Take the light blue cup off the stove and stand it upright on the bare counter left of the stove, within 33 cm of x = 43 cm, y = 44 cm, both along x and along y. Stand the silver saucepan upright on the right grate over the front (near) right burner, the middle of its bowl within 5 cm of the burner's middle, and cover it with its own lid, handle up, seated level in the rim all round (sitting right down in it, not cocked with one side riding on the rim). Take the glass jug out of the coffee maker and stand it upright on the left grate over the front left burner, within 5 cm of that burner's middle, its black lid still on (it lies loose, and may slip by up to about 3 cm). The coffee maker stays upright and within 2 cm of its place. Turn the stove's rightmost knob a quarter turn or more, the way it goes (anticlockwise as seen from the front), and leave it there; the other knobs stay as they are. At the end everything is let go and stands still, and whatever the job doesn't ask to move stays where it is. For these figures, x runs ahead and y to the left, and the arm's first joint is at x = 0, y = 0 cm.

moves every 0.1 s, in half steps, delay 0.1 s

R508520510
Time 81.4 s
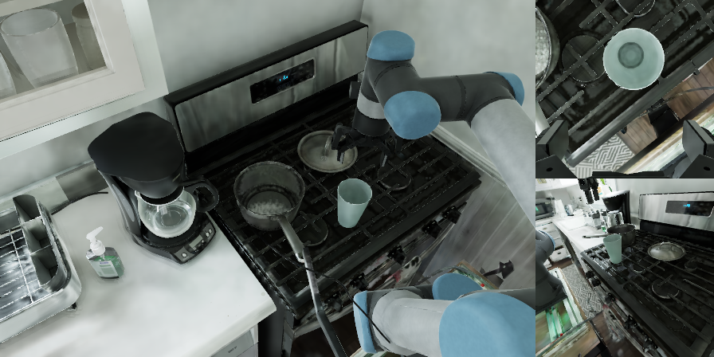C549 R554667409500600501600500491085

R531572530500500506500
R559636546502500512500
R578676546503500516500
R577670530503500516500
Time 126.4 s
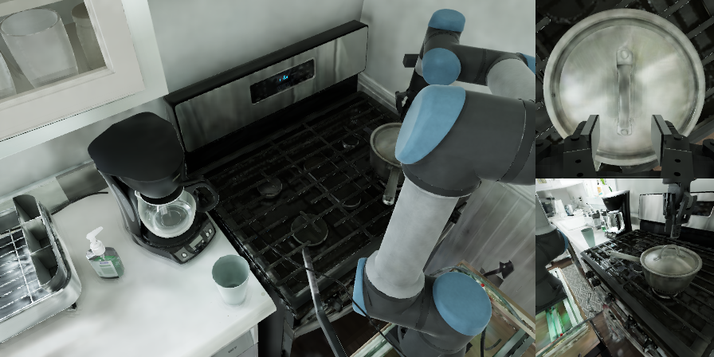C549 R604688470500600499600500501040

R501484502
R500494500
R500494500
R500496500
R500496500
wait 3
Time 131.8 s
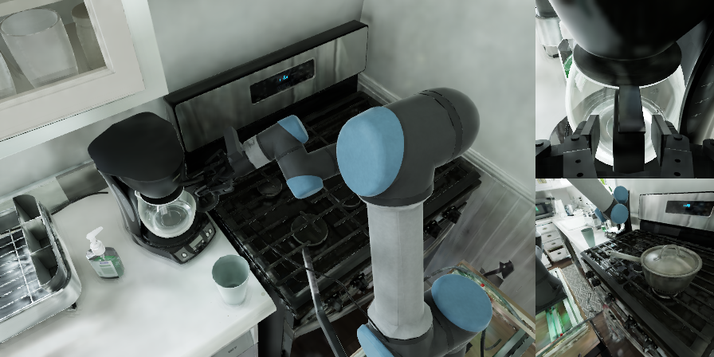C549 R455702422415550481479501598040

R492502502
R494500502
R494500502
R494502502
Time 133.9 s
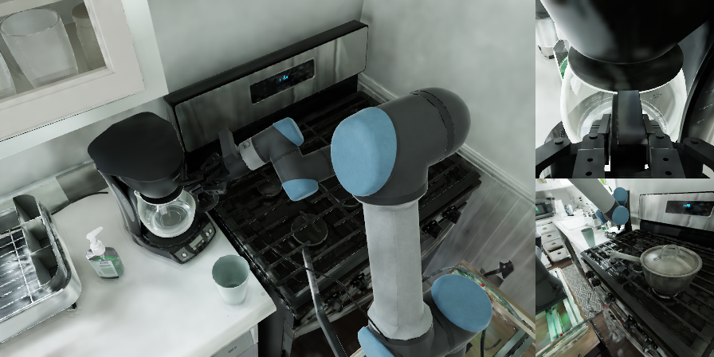C549 R453703422415550482480500598021

R500502500500500500479
R501500502500500500479
R503500501
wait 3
R510500492
R518500486
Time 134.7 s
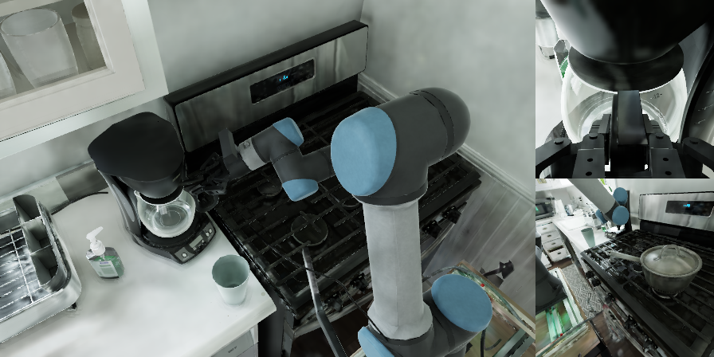C549 R453704422415550482479500598020

R517498486
R517498486
R520498483
R529496478
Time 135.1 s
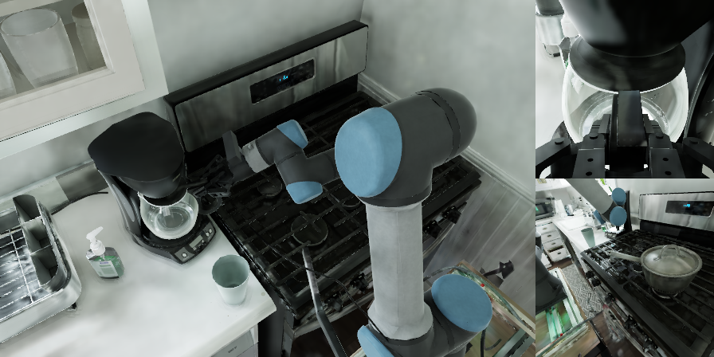C549 R456704420415550482480500598020

R529496478
R527496479
R519496481
R522494484
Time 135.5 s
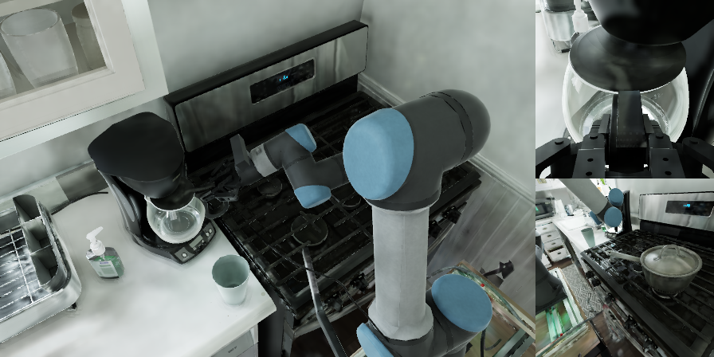C549 R461704416415550482480500598020

R525494486
R530494484
R529494484
R530492484
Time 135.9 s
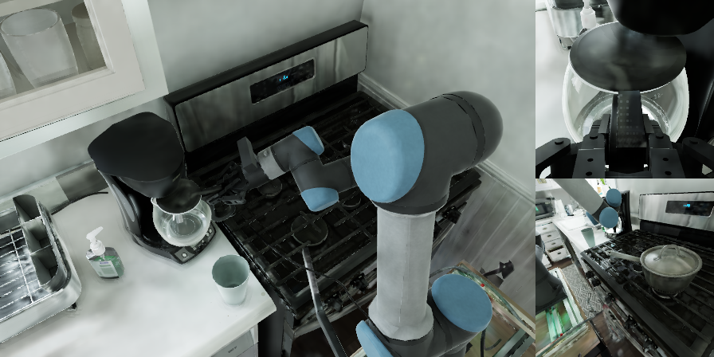C549 R465704414415550482480501598020

R529492484
R530490488
R530490495
R531488498
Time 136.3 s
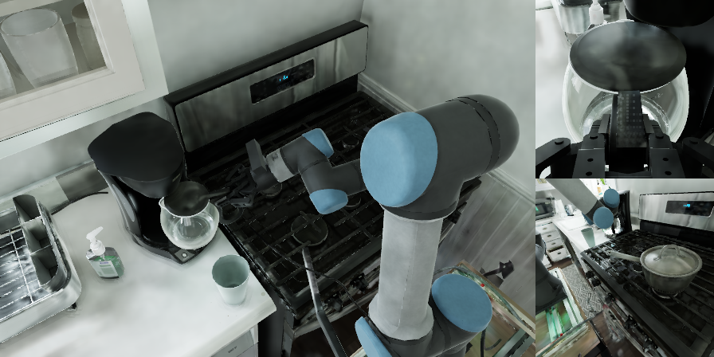C549 R471703412415550482480501598020

R527490498
R522490497
R518492498
R518490498
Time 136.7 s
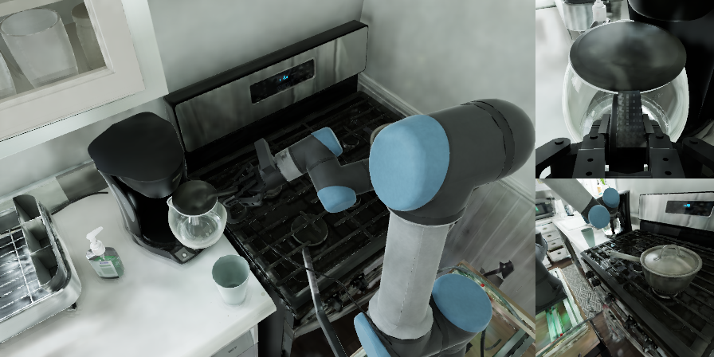C549 R475703412415550482480501598020

R518490498
R516490497
R514490498
R512490498
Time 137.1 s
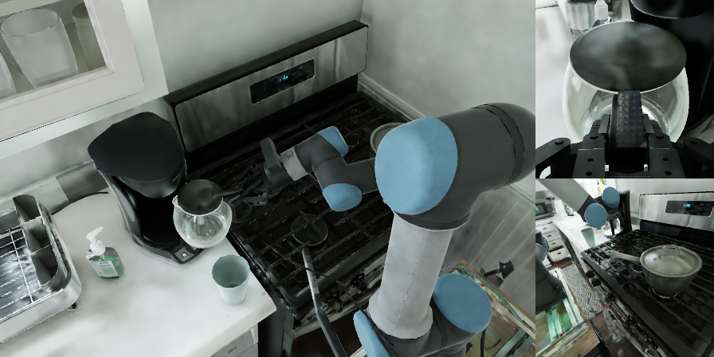C549 R479702412415550482480501598020

R512492498
R510492499
R506492498
R506482498
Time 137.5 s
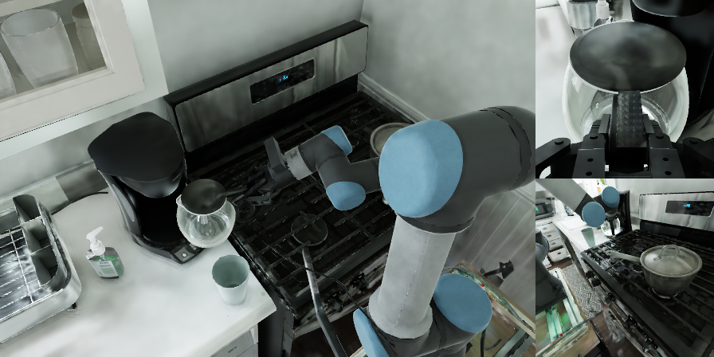C549 R481701412415550482480501598020

R508472498
R508466498
R504476499
R500486500
